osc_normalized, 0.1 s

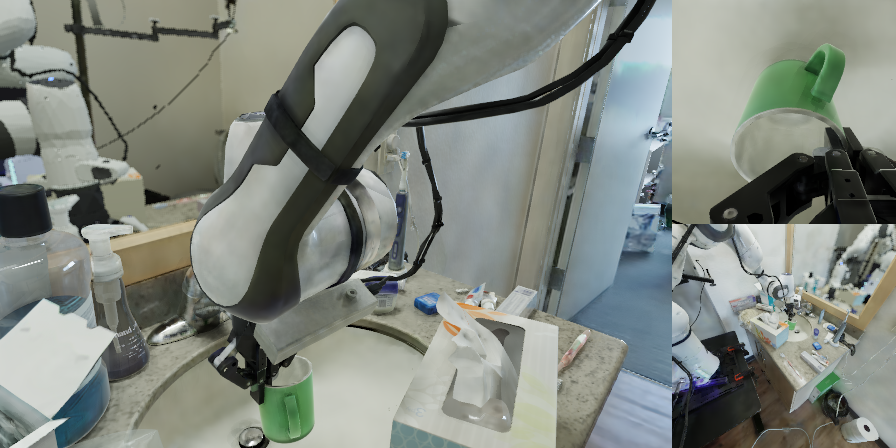R 633 168 -1, 12 -3 -99, -1 100 -3, 7. Camera 242 426 386, 68 -65 -33, -68 -73 4

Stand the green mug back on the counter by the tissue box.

[-0.010, -0.018, 0.104, 0.005, -0.016, -0.002, 1.00]
